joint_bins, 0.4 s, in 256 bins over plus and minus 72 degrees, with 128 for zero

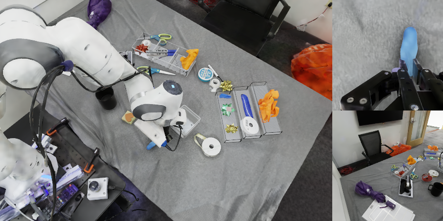R joints -9 34 -19 -126 9 144 -31, 402 -262 19, -27 2 -96, 7 100 0, 14. Camera 166 -514 985, 35 29 -89, 64 -77 0

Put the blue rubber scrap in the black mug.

129 129 128 129 127 126 129 0
